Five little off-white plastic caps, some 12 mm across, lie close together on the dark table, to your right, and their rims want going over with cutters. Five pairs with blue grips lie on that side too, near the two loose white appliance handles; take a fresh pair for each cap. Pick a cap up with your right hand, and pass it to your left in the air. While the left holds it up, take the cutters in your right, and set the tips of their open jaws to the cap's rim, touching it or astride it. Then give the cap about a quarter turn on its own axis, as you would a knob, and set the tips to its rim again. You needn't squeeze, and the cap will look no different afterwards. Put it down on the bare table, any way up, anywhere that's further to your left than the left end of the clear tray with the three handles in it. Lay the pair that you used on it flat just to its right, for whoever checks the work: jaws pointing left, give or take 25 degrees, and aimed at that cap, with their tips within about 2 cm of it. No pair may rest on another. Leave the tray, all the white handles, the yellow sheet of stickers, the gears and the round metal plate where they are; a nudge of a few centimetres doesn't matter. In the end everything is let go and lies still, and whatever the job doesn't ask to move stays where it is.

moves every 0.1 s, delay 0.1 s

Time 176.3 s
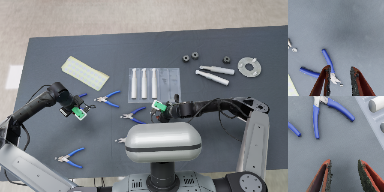C567 R514764340454586523546500589031 L410757344499600500431500427022

R579486505500503499500
R579487504500503499500
R569490504500504499500
R558492503500505499500
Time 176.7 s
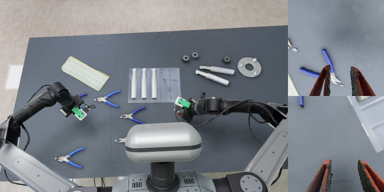C567 R544758342454586523545500589031 L410757344499600500431500427022

R539495501500503499500
R528496501
R515498501
R506499501
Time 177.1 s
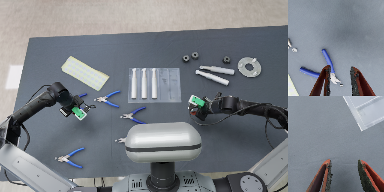C567 R557757343455586524546499589031 L410757344499600500431500427022

hold
hold
hold
hold
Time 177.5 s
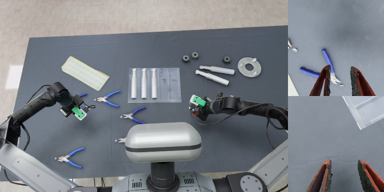C567 R558756343456586524547499588031 L410757344499600500431500427022

hold
hold
hold
hold
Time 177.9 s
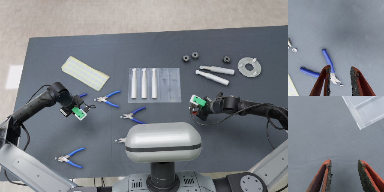C567 R558756343456586524547499588031 L410757344499600500431500427022

hold
hold
hold
hold
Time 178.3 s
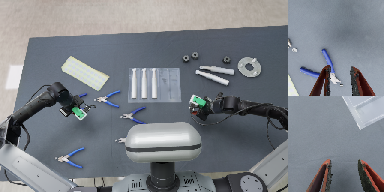C567 R558756343456586524547499588031 L410757344499600500431500427022

done
